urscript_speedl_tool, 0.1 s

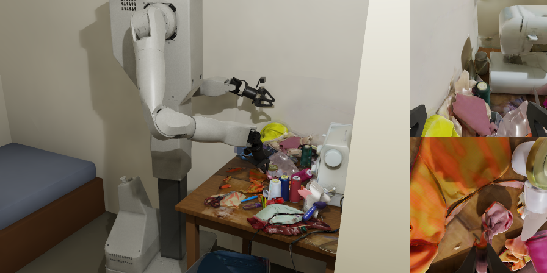R 282 821 1775, 36 91 21, 79 -42 45, 9. L 342 565 2063, 90 35 -26, -28 2 -96, 90. Base. Camera 894, 0 34 94, 100 0 0

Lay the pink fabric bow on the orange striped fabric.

speedl(in_tool([-0.001, 0.000, 0.004, 0.00, 0.00, 0.00]), a=5) # right
rq_move(255) # right
speedl(in_tool([0.000, 0.000, 0.000, 0.00, 0.00, 0.00]), a=5) # left
rq_move(2) # left
set_base([0.000, 0.000, 0.00])
